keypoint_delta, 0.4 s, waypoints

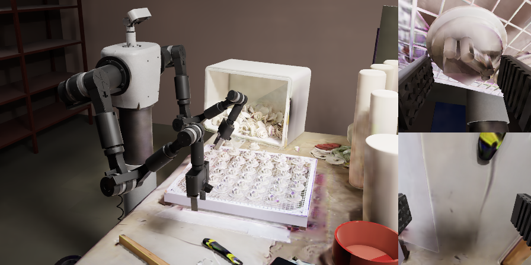R -2 763 1327, 2 100 -2, -34 -1 -94, 80. L 96 814 2037, -47 88 -4, 9 0 -100, 50. Camera 911, 0 34 94, 100 0 0

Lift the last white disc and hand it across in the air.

R500500500500500500500500500 L517446545528507464498505519
